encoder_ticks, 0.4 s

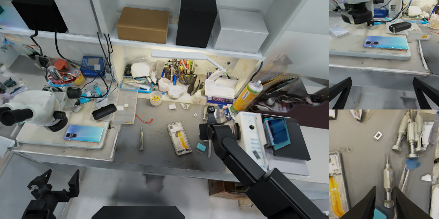R joints -33 50 49 -95 -59 -30 57, 592 -323 54, 47 3 -88, 7 -100 0, 28. L joints -32 -6 7 126 10 -2 -27, 394 243 84, 93 -2 -37, -1 -100 2, 99. Torso joints 60. Base. Camera 270 -92 754, 52 -5 -85, 0 -100 6
1669,2614,2610,968,1376,1710,2697,28,1683,1981,2128,3487,2164,2020,1743,99,60,0,0,2048

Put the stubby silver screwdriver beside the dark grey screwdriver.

1669,2601,2610,991,1376,1719,2689,30,1683,1981,2128,3487,2164,2020,1743,99,60,0,0,2048
